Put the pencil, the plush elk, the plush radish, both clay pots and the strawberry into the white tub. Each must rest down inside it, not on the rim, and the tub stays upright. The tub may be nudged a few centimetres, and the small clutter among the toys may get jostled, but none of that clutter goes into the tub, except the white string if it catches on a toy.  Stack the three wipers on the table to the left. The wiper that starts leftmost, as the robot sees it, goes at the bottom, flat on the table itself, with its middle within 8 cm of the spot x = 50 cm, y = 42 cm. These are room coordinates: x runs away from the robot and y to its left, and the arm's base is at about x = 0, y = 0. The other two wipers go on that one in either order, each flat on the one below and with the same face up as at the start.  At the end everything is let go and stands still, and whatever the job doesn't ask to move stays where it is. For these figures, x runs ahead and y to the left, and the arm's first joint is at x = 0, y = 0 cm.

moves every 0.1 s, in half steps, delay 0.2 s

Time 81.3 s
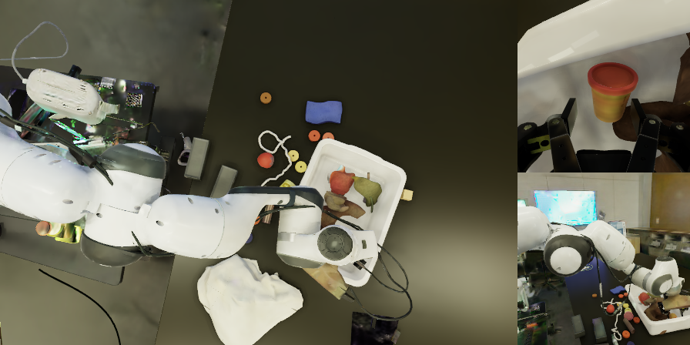C582 R560774232527596492572474436062e438661258

R372400599518584487500
R332452626525598489500
R291518646530608495500
R267566650534612498500
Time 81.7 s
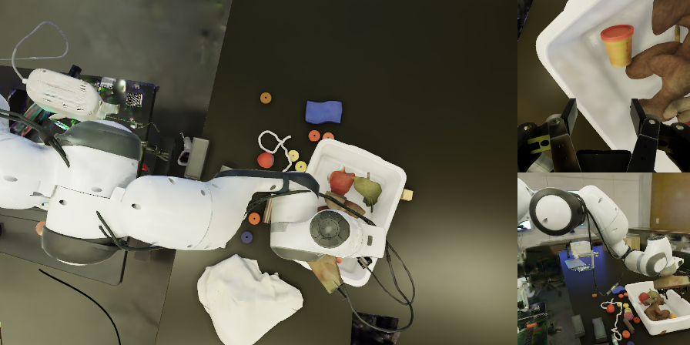C582 R561747238538592488547470417062e435638264

R264580645534614496500
R289556634530614488500
R336536627525608481500
R371532627522602478500
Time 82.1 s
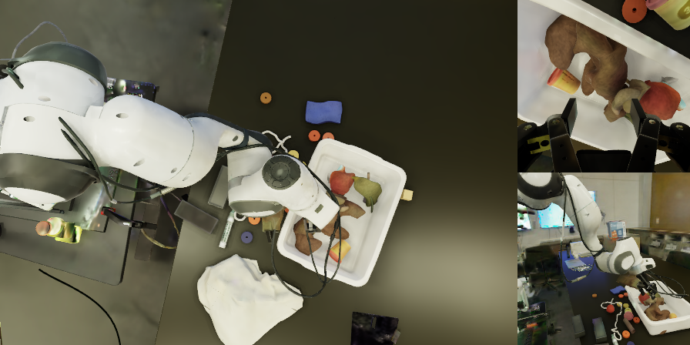C582 R534752260534592482492484402062e429620286

R425560591517574483500
R471590552510550486500
R512590508504524491500
R537582481499510494500
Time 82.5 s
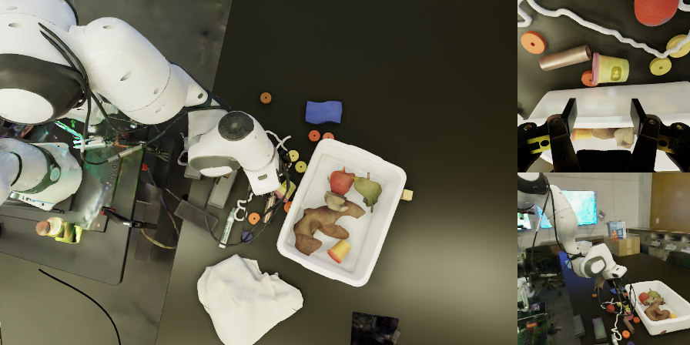C582 R512759278531592477445498417062e422618308

R547558487
R551538503
R548522516
R543516523
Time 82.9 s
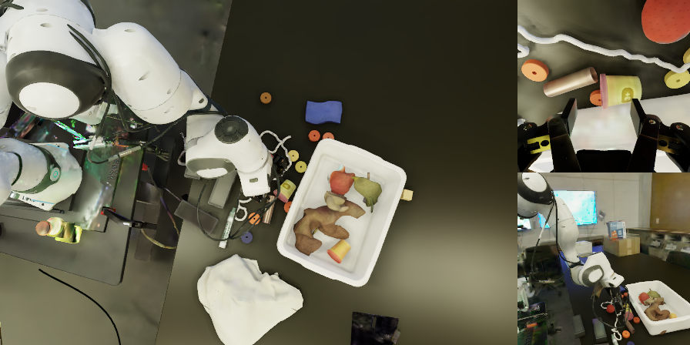C582 R510768275530592474437499422062e426624311

R538516521
R534516520
R531516517
R528510511
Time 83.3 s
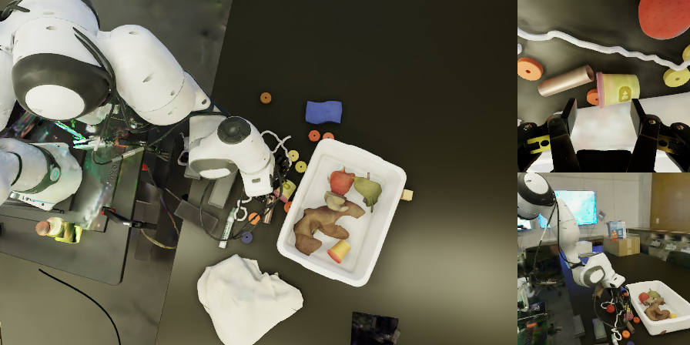C582 R512770276531591474437500422062e427626311

R521504506
R513498502
R502496500
R496496499
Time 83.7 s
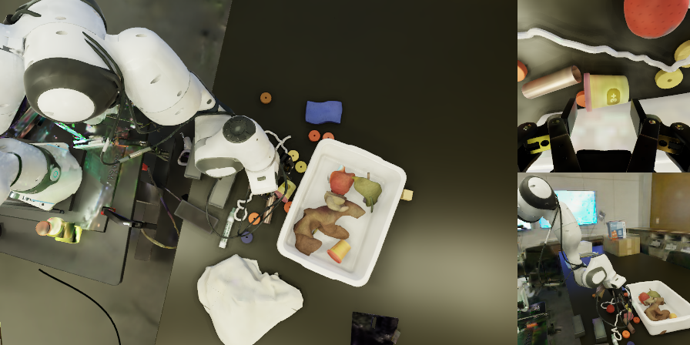C582 R516771278533591475438500421062e428628311

R494496499
R494496501
R494496501
R494496501
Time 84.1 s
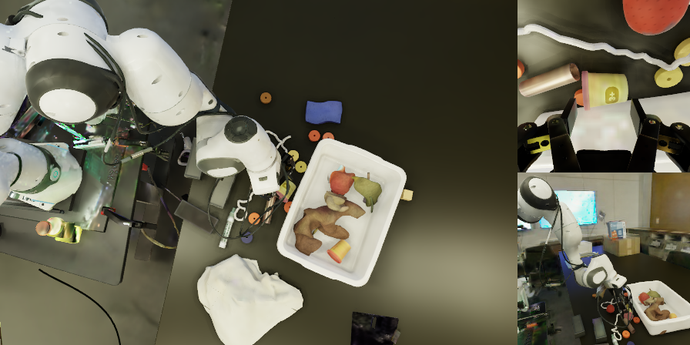C582 R517772277533591475439500421062e429629311

R496494503
R496494503
R496494503
R496496501
R496496501
R494498501
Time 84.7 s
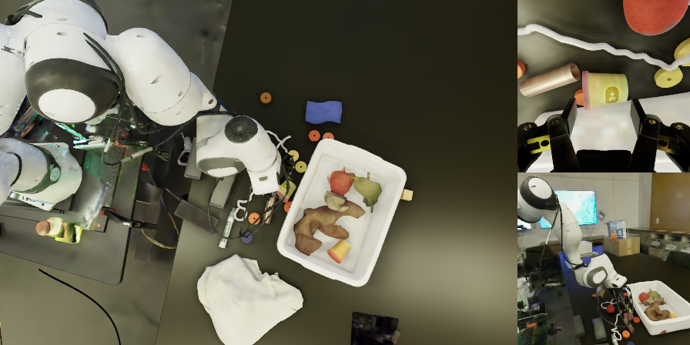C582 R517771277532591475439500421062e428629311

R494500501
R494500499
R496500501
hold
hold
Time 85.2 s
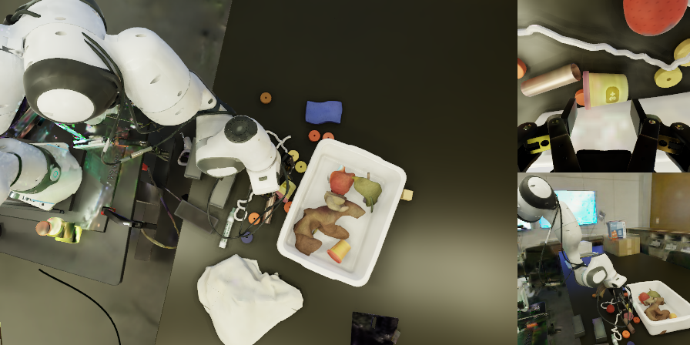C582 R516771277532591475439500421062e428628311

hold
hold
R508516497500500500520
R511530492500500500520
R516540489500500500516
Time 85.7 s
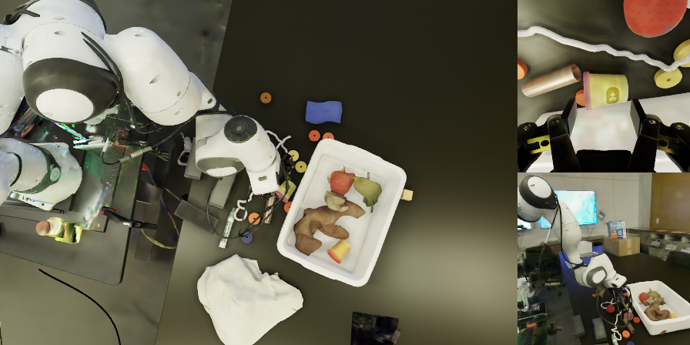C582 R516771278532591475439500421064e428628311

R520546486500500498506
R528548485
R530544486
R532540488
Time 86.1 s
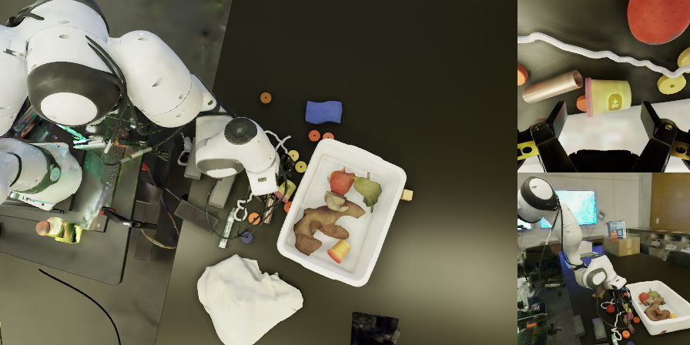C582 R515774277531592476439499421082e429629310

R532538488
R533536490
R531536490
R529530491
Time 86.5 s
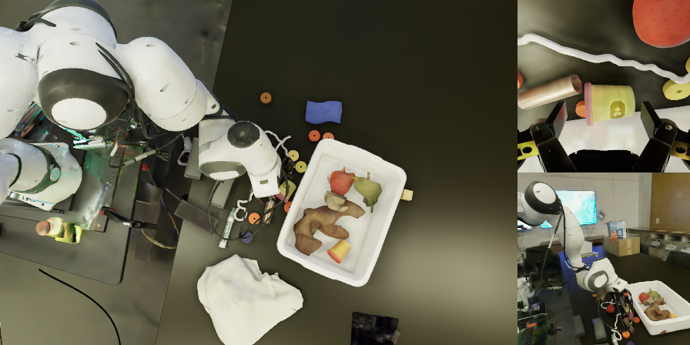C582 R516777276530592475438499421082e431633310

R525526493
R523522494
R523518494
R521518494
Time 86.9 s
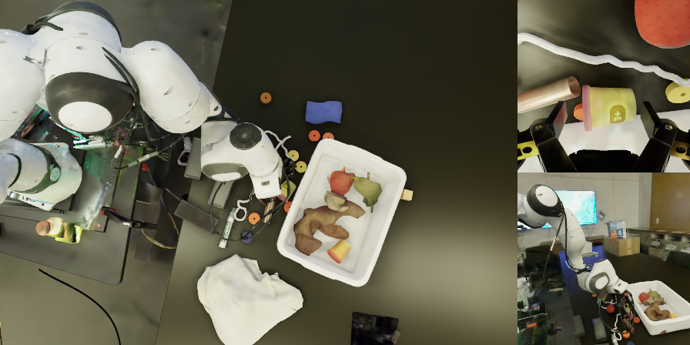C582 R517779276530592475438499421082e432635309

R521516494
R517516495
R513514496
R508508499
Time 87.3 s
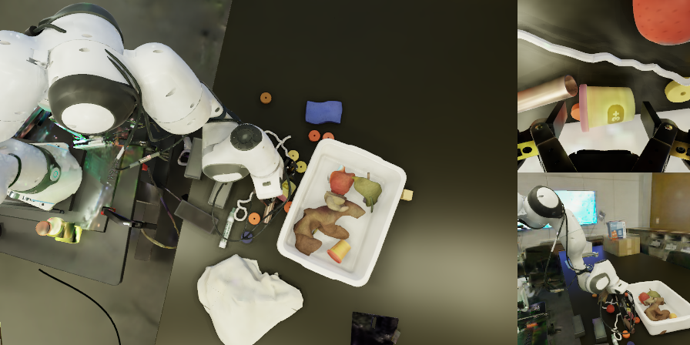C582 R519780275532592475439500421082e433636309

R504502501
hold
R498496502
R496496501
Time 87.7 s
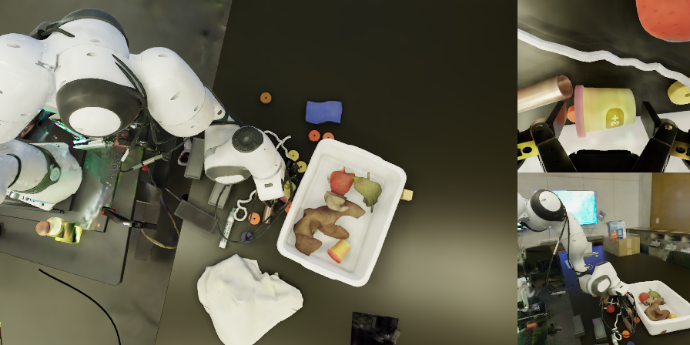C582 R520782275533591475439500421082e434638309

R496496501
R496496501
R496496501
R496496501
R496496501
R496496501
R496496501
R496496501
R496496501
R494498501
R494498499
R494500499
R494500501
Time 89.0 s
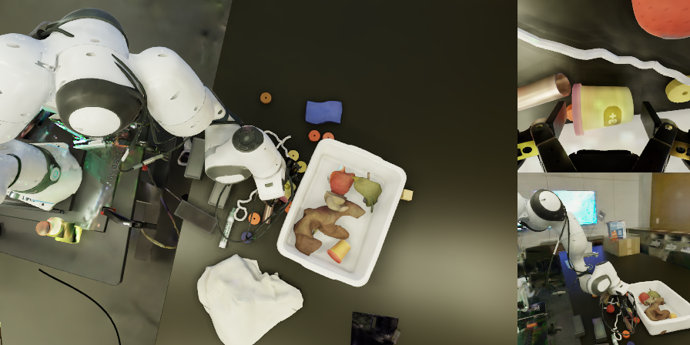C582 R520781275533591475439501421082e434638309

hold
hold
hold
hold
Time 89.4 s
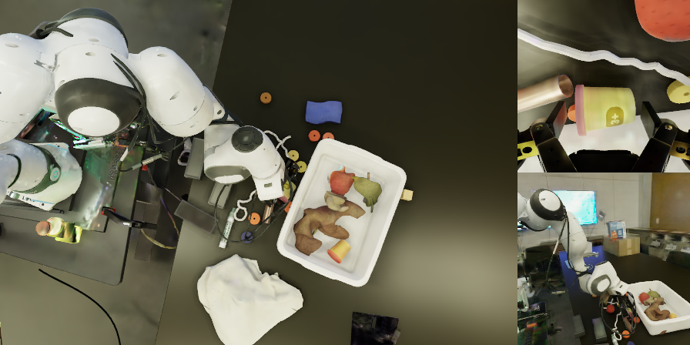C582 R520781275533591475439500421082e434638309

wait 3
R502500498500500500460
R502500498500500502460
R502500498500500502460
R502500500500500500460
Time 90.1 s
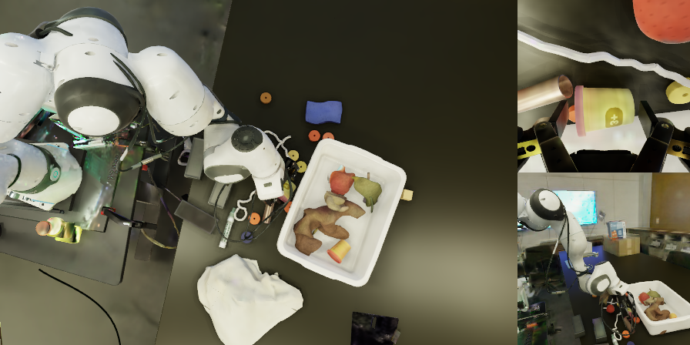C582 R519781275532591475439500421068e433638309

R502500500500500500460
R504500499500500500460
R504500499500500500460
hold
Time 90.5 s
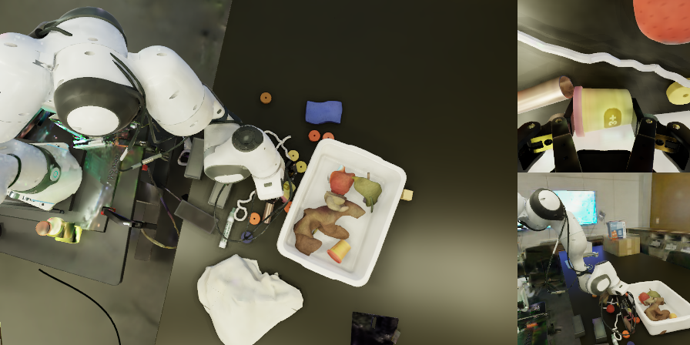C582 R519781275532592475439500421058e433638309

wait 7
R498482498
R494464501
R485422505
R473388507
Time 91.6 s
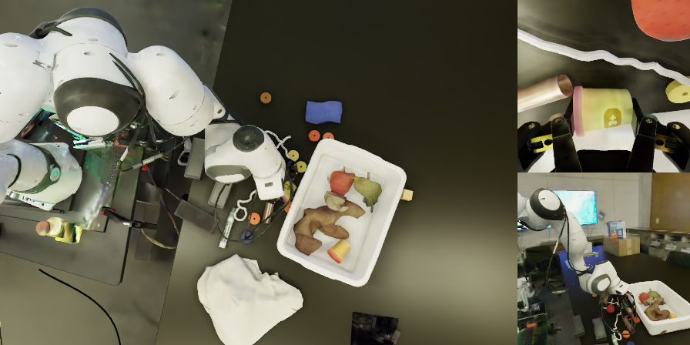C582 R520781275532592475439500421058e433636309

R461348509
R450322513
R488334490504500499490
R528356464511504496490
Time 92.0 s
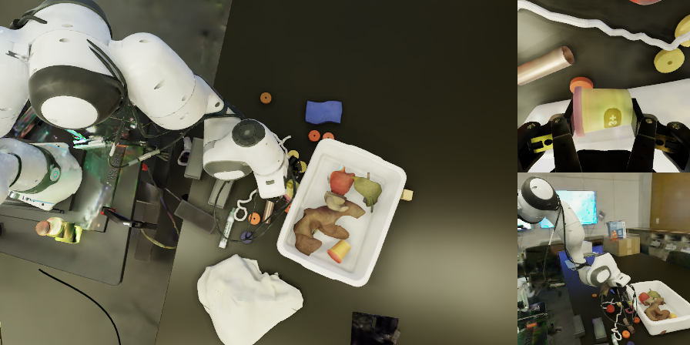C582 R521767275533591475437501422058e429628309

R579406433517510491490
R615448408520512488490
R645484402524514486490
R662504406525516483490
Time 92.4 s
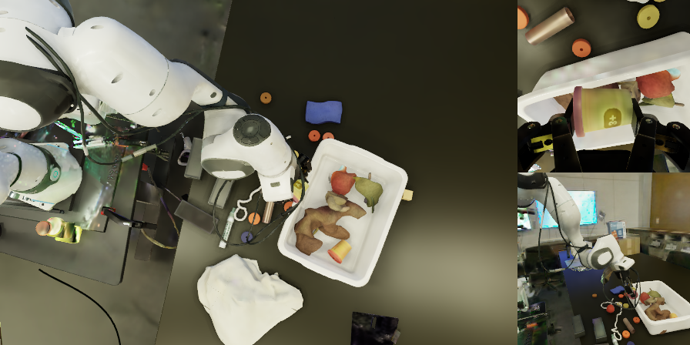C582 R527746270535591478434508426058e422615303

R673528414525516481490
R679546421525516481490
R665590437521514484490
R653626450518510487490
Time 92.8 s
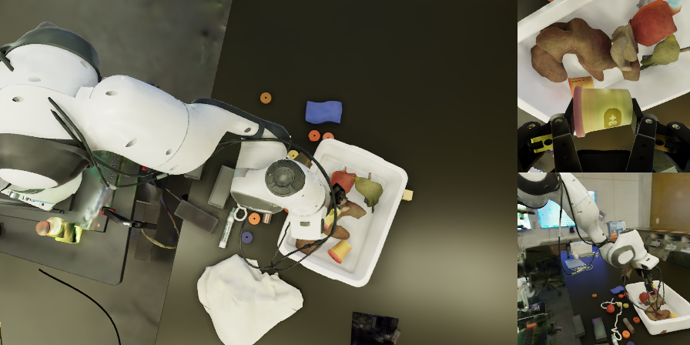C582 R547741254540590486428522435058e429621286

R619654472510504490490
R594666491504500491490
R568652504503498493490
R555628512501498494490
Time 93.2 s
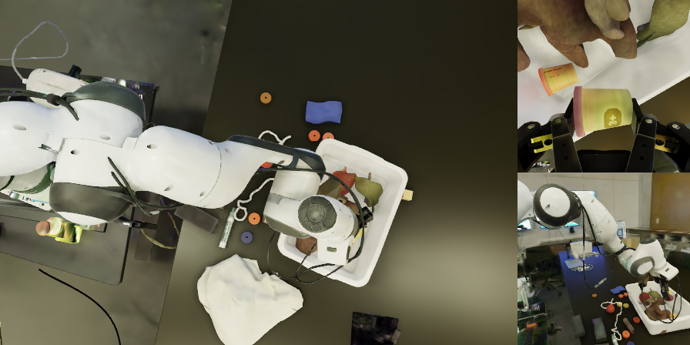C582 R564754245543590490425530442058e438641276

R545594512503500493490
R537568512
R528544509
R520530511
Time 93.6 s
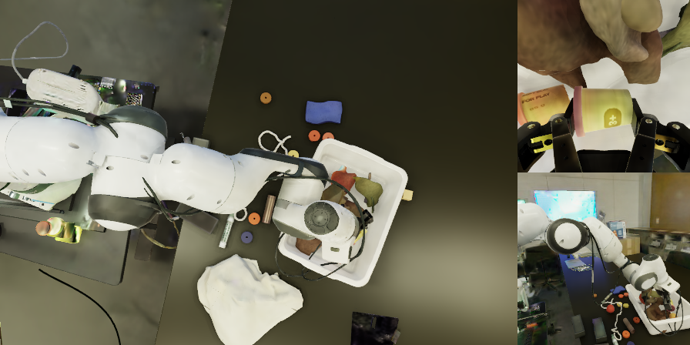C582 R569771244545589491425531441058e442660274

R514522512
R510520512
R506520513
R504520511
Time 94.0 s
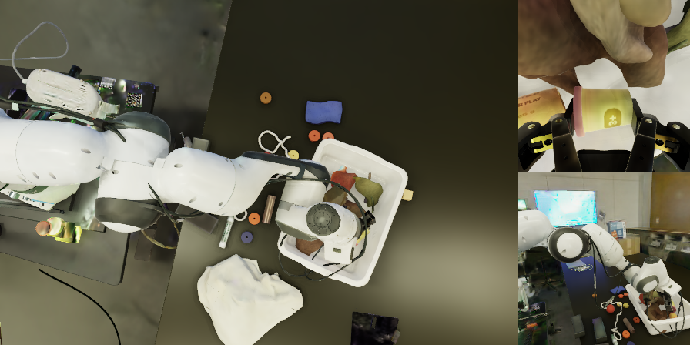C582 R571773244546588491426533442058e442666273

R501516508
R501508506
hold
R500496502
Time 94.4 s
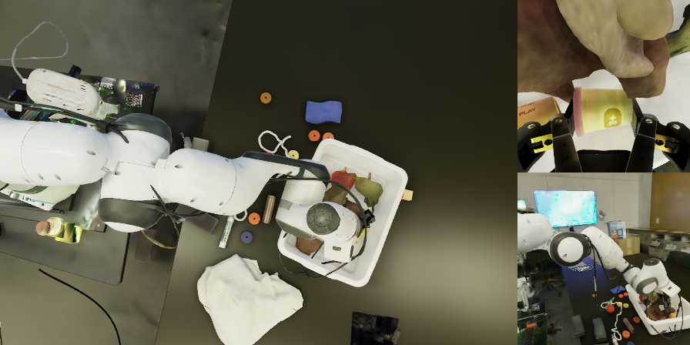C582 R572776245546588492426533442058e442669273

R500494500
R498496498
R498498498
R498498498
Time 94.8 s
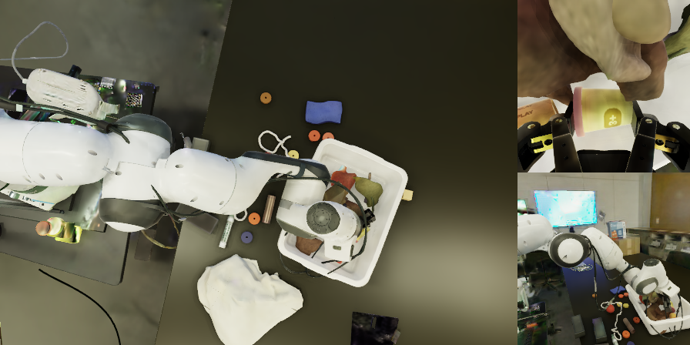C582 R572776246547588492426534442058e442670274

R498498498
R498498498
R498498498
R498498498
R498498498
R496498499
R496498499
R496500499
R496500501
R496500501
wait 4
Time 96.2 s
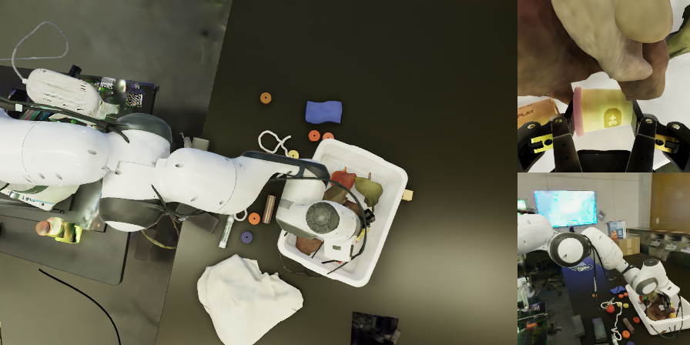C582 R572776245546588492426534442058e442669274

hold
hold
hold
R500500500500500500514
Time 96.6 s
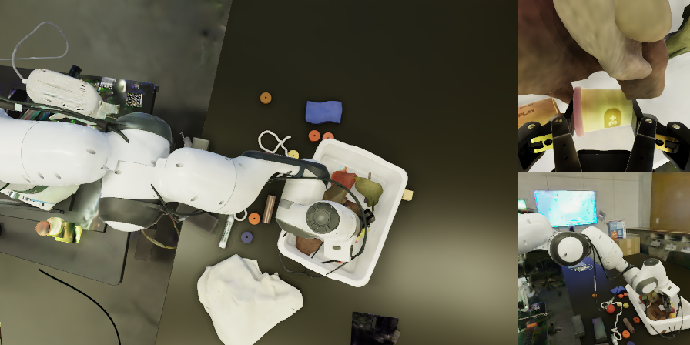C582 R572775245546588492426533442058e442669274

R500500500500500500512
R496478501500500500512
R492458501500500500505
R467418520495482505500
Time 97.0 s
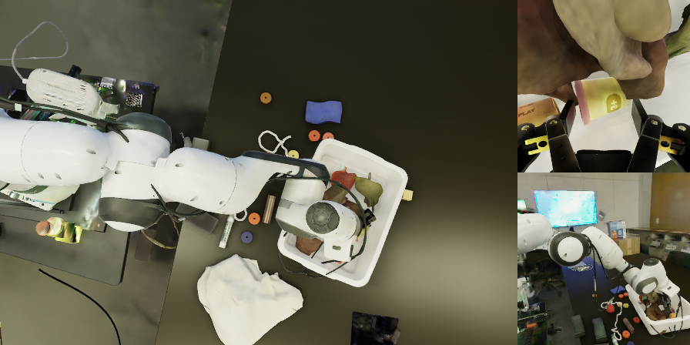C582 R572775245547588492426534442070e442666274

R442386537492466510500
R399392571485434519500
R366406600480408526500
R344442616477388531500
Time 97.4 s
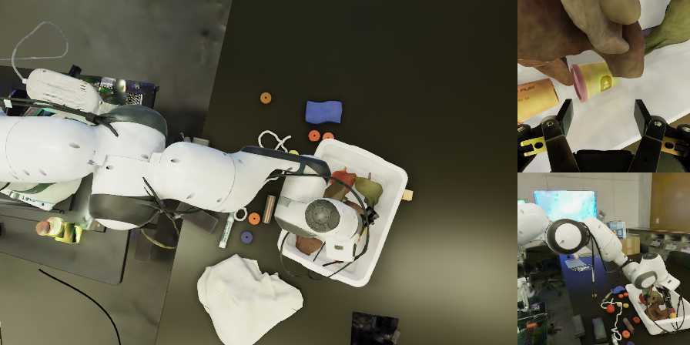C582 R571765247547588492430532435070e441657274

R335470620475380533500
R336488613474376533500
R346494603473374531500
R357494597473374531500
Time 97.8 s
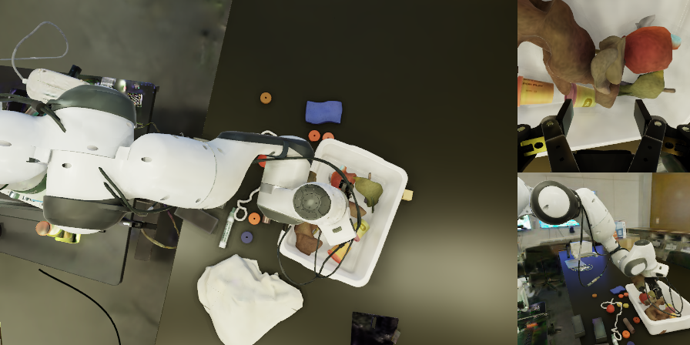C582 R554756263537593503468516407070e435634273

R364492592473374529500
R370490591473376529500
R372490590472376527500
R370504593474378527500
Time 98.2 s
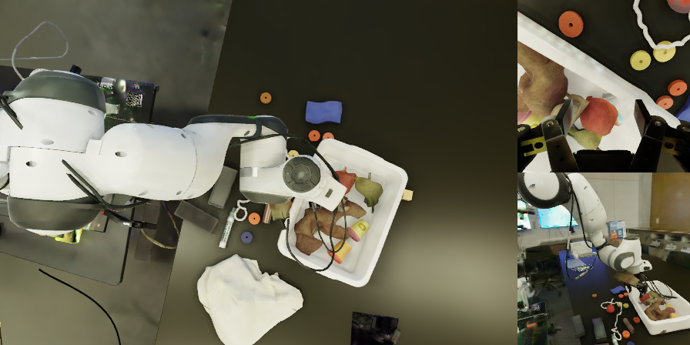C582 R533756280518598507527502404070e430622273

R369516595474380525500
R390548575479402520500
R416574552482422515500
R455574520490450510500
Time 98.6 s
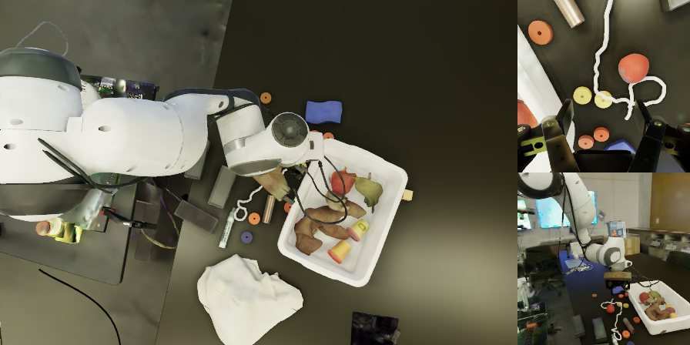C582 R513759296501600500576499435070e427617278

R489570498494472503500
R516548487498484498500
R528530485499490496500
R533516490499492496500
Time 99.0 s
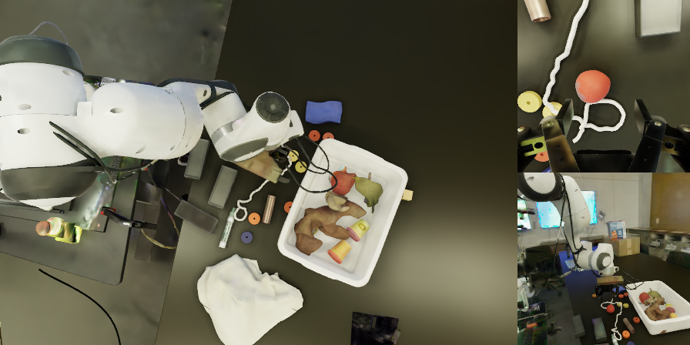C582 R501768302495600494589502455070e428618282

R535508494499492496500
R536506496499492494500
R536506496499492494500
R532508496499494496500
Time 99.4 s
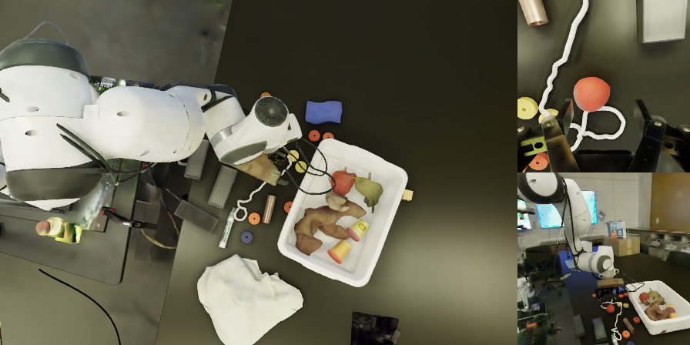C582 R500770301495600494590502456070e429619282

R522510498
R512510500
R504506501
hold
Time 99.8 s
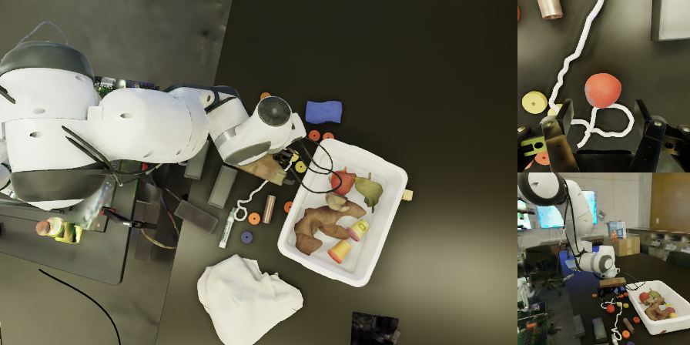C582 R504771300497600494591500459070e430621282

hold
R498494500
R496494501
R496496501
